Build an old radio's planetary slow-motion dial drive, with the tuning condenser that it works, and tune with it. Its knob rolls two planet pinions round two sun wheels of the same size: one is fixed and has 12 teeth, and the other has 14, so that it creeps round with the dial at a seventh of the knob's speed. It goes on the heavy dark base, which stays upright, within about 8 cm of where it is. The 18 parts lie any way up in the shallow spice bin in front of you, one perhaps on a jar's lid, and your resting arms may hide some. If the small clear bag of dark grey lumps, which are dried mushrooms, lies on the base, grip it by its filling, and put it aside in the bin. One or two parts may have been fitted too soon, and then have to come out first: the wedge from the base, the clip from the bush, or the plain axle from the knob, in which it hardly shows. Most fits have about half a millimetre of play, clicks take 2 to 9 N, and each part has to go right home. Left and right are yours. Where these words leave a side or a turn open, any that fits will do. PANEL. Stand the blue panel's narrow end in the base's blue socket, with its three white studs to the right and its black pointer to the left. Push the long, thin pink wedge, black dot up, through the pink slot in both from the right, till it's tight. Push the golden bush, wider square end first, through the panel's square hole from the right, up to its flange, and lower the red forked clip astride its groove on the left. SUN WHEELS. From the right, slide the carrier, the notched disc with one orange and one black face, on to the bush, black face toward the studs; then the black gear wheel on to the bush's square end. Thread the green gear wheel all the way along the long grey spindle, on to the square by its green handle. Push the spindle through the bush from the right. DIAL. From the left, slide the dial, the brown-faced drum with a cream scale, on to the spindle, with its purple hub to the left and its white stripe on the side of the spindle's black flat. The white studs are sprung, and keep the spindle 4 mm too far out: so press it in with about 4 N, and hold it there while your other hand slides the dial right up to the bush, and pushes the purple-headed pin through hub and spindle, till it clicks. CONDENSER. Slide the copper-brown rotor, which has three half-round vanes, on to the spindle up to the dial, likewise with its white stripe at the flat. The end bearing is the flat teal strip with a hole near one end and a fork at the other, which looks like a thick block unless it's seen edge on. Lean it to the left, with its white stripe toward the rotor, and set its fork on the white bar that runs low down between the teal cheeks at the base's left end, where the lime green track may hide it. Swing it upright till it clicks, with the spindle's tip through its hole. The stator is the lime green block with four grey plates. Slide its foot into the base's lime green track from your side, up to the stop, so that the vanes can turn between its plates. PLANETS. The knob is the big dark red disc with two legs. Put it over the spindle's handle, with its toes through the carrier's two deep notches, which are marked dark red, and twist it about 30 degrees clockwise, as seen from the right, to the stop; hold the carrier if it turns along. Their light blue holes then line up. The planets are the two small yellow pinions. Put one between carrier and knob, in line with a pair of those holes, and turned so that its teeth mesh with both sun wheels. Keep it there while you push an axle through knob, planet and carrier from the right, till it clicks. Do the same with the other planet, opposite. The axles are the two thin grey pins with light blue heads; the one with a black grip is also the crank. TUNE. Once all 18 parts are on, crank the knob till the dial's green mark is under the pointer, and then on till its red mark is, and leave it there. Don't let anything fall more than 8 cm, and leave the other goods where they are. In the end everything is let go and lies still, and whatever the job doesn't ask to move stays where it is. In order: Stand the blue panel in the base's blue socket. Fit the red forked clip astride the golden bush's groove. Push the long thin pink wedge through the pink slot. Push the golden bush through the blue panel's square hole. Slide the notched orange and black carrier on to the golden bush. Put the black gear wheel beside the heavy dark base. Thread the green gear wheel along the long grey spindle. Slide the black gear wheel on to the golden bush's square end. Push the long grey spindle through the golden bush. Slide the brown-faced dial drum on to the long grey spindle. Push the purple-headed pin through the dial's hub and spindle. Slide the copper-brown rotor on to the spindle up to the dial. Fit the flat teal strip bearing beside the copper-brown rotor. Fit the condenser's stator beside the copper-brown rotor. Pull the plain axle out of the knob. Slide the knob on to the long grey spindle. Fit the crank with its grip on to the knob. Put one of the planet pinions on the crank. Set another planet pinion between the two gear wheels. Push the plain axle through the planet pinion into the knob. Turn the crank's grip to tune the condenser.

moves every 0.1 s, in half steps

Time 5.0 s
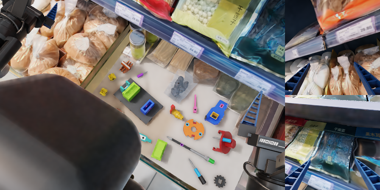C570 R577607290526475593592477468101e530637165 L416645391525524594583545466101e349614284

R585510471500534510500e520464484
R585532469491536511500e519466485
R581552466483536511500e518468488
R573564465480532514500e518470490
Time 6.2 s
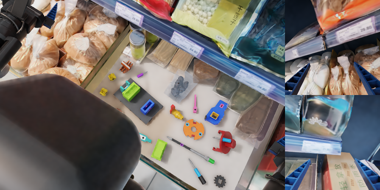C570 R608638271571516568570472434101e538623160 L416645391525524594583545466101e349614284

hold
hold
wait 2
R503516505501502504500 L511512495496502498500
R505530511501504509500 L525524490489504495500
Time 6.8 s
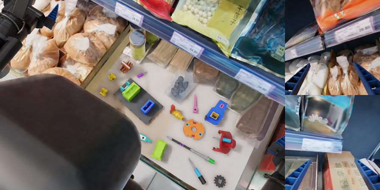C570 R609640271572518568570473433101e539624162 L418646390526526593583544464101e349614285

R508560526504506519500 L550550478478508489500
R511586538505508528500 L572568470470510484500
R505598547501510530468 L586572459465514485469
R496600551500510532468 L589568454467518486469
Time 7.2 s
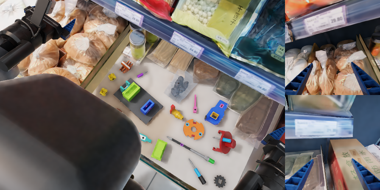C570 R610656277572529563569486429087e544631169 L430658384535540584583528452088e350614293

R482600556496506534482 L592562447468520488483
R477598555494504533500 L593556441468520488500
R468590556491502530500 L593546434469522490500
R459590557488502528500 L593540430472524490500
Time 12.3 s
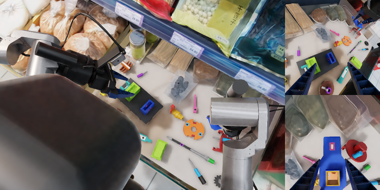C570 R571693298522596519522513403056e553648227 L489677322576565499531462413071e371618324

R498456489530560523490e500504468
R494456480518556526490e533474470
R499454470505550528490
R474470465484522530490
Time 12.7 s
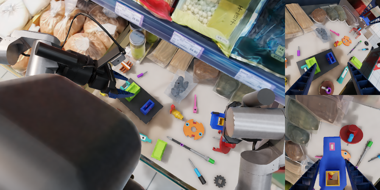C570 R567685293508598520481521404056e558644221 L489677322576565499531462413071e371618324

R446488459468496531490
R422484471487516531490e534456489 L512496492503502498500
R406474489512544528490 L524494481507502493500
R404468505505510511490 L550484459518506483500
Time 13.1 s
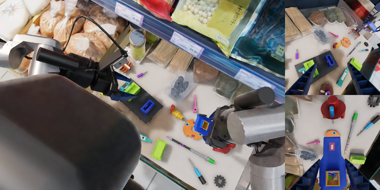C570 R549681289490598515464511407056e564635221 L492677320579562502529466410071e373624322

R411462519492472496490e523456562 L568476447526510478500
R440456536489450483490 L579472434525510473500
R468462534483440475490 L579474432525510473500
R482474527486456480490e510422583 L580474429526512475500
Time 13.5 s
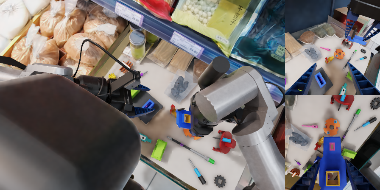C570 R537674294496600503498503400056e568624236 L509671308589545507516483403071e382644313

R492480520491472487490 L579474432526512475500
R500492507495488493490 L578476437525510476500
R499496506 L576478441525510476500
Re513464498 L553490464514506485500
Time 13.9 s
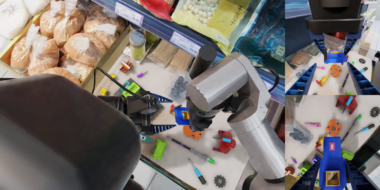C570 R536672295499600500507500400056e568618242 L524666296596528507507499400071e393656303

Re517456496 L531502486
R509498499 L516500499
L504498499
hold
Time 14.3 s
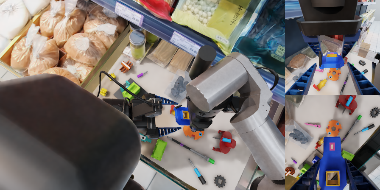C570 R537672295500600500507500400056e569614242 L527666295596527507507500400071e396658302

hold
hold
hold
hold
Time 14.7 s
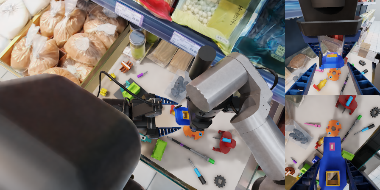C570 R537672295500600500507500400056e570614242 L527666295596527507507500400071e396658302

hold
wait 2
L508502502
L518504502502500499500
L523504501
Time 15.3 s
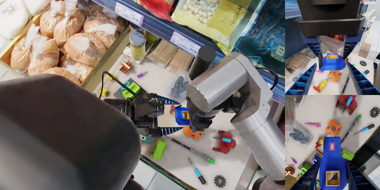C570 R537672295500600500507500400056e570613242 L529667295596527507507500400071e398659302

L520504501
L517502500
L514502500
L510500500500500500460
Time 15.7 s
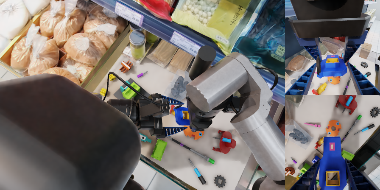C570 R537672295500600500507500400056e570613241 L532668295596526507507501400064e401660302

L504500499500500500460
L500500500500500500460
L501500502500500500460
L501500502500500500460
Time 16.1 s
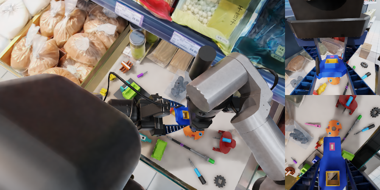C570 R537672295500600500507500400056e570613241 L532668295596526507507500400056e401660302

L501500502500500500460
hold
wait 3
R498500501500500500514
R498500501500500500510
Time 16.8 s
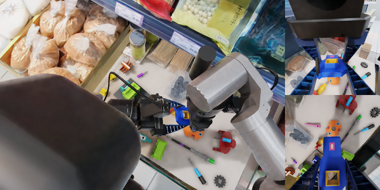C570 R536672295500600500507500400061e570613242 L533668295596527507507500400056e401660302

R498500501500500500507
hold
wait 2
R501490502
R501478502
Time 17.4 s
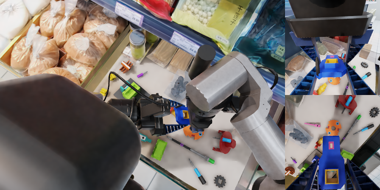C570 R536671295500600500507500400065e570612241 L533668295596527507507500400056e402660302

R505464494501498509500
R512454485501498516500e522446465
R526484468501496530500e533452424 L503504498492502506490
R541514453502492542500 L507510495481504511490
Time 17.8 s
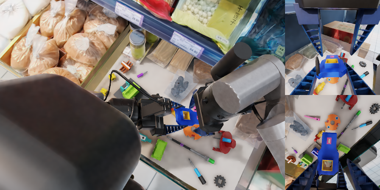C570 R538666291482598500513503401065e574606232 L533669295595530505506495400056e404658305

R544530441503492547500 L518518495461510521490
R543530442507490546500 L526532492447512532490
R541524446523478540500 L530528499444512535490
R537520451539470536500 L530530494440514541490
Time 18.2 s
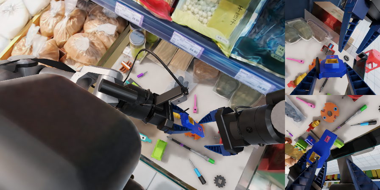C570 R546670280451587507528523407065e575607213 L537676291585549479503456410056e415649320

R530514463551468521500 L511522509459502550490
R525510473558466511500 L494518516476496560490
R515506483560464503500 L476500519496478554490
R512510489558466497500 L461488529514458549490
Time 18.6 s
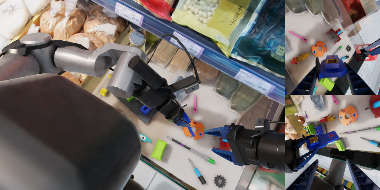C570 R550671276440575527549562438065e573608198 L533680296561577480536451421056e429639328

R496520505556464483500 L471490515494450538490
R486532522555468470500 L492494506472444526490
R468542539546472457500 L497502509464440522490
R459550550536480449500e488524482 L499504506460438520490
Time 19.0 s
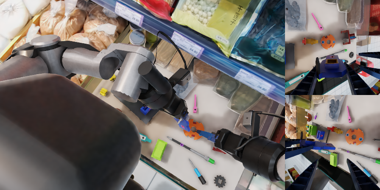C570 R548679283454577543577559476065e570611191 L530679298550586488574451455056e436639326

R459532540526484463500e490524492 L492506506460436520490
R466518525517490479500 L488504508463436520490
R486510512508496490500 L462502519479438529490
R490504500 L439500527491440540490e521470517
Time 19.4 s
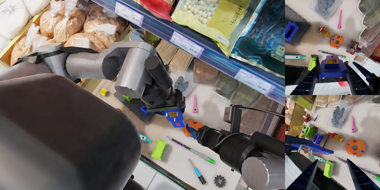C570 R543683288462579549586550487065e569614191 L523681301537593490593464508056e439640323

L427498535509444545490e534446525
L414500549523450552490
L431508545522446546490
L456514542519440538490
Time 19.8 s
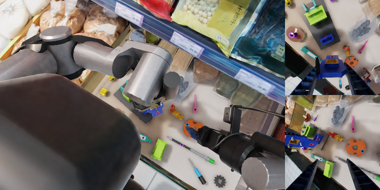C570 R543683287462579549586550487065e569614191 L508682309503599510588493547056e448629327

L468522546518438534490
L477526545519438528490
L487528523511464517490
L496524508505490507490
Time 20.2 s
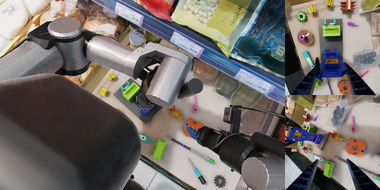C570 R542683287462579549586550487065e569614190 L504687316482597517568500573056e455620327

L498514501e503482505
L497506499e502480506
L499498506
hold
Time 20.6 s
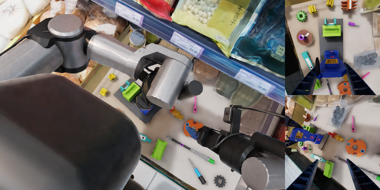C570 R542683287462579549586550487065e569614190 L504688316481597517568500574056e455618327

hold
L497504499
L496508498
L496508498
L497508499e503470508
L498510501e506462508
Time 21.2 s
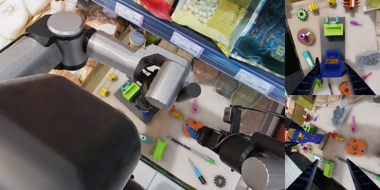C570 R542683287462579549586550487065e569614190 L503690315481597516567501574056e455616328

L498502508
L499506506
L498510504
L499508503e507470503
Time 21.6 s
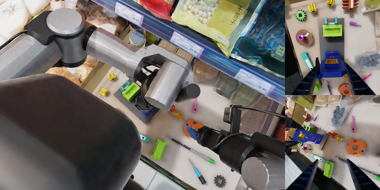C570 R543683287462579549586550487065e569614190 L503691316481597517568500574056e456614328

L500508500e509464503
L499506503
L499504503
hold
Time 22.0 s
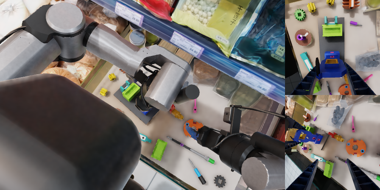C570 R543683287462579549586550487065e569614190 L503692316481597517568500574056e457610328

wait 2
L500512500
L500524500
L500530500
L500530500497500499490
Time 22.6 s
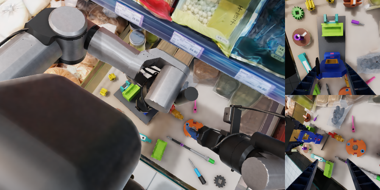C570 R543683287462579549586550487065e569614190 L503696316481597517568500574056e457612328

L500524500e503498498
L500516500e506492498
L500506500
L500504500
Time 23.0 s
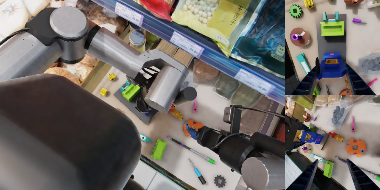C570 R543683287462579549586550487065e569614190 L503699316481597516568501574056e457611328

L500504500
L500506500
L500506500
L500504500
L500504500
L500506500
L500506500
L500504500
L500504500
L500506500
L500506500
L500504500500500500514
L500504500500500500509
L499504498500500500506
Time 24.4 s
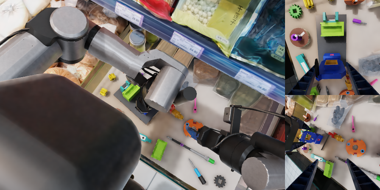C570 R543683287462579549586550487065e569614190 L503699316481597516568501574064e457611328

hold
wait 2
L503490498
L505480497
L513448491
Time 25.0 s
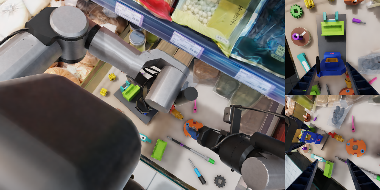C570 R543683287462579549586550487065e569614190 L504696315481597516568501574064e457610328

L517422489
L554414497485500481500
L585418507471500464500
L589488517467498462460
